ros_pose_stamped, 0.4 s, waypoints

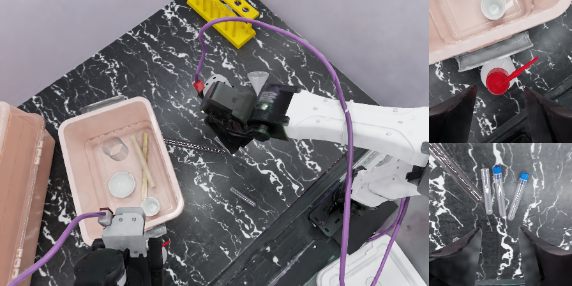R 293 -188 100, 39 -5 -92, 1 -100 6, 44. L 213 136 175, 44 -36 -82, -64 -77 -1, 58. Camera 152 6 776, 23 -20 -95, -66 -76 1
right_pose: {position: {x: 0.2925, y: -0.1882, z: 0.1005}, orientation: {x: 0.980, y: 0.011, z: 0.196, w: 0.027}}
right_gripper: {position: 0.0436}
left_pose: {position: {x: 0.2126, y: 0.1357, z: 0.1746}, orientation: {x: 0.898, y: -0.326, z: 0.279, w: 0.098}}
left_gripper: {position: 0.0579}

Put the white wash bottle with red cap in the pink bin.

right_pose: {position: {x: 0.2865, y: -0.2018, z: 0.0823}, orientation: {x: 0.978, y: 0.025, z: 0.209, w: 0.000}}
right_gripper: {position: 0.0434}
left_pose: {position: {x: 0.2122, y: 0.1358, z: 0.1746}, orientation: {x: 0.897, y: -0.328, z: 0.281, w: 0.099}}
left_gripper: {position: 0.0585}
